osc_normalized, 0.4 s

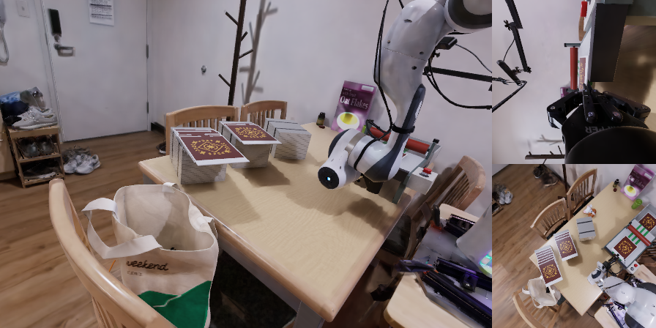R 385 -191 124, -3 -100 0, 0 0 -100, 4. Camera 152 821 439, 58 -70 -42, -71 -68 15

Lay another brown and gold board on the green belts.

[-0.003, 0.001, 0.000, 0.000, 0.000, 0.000, 1.00]
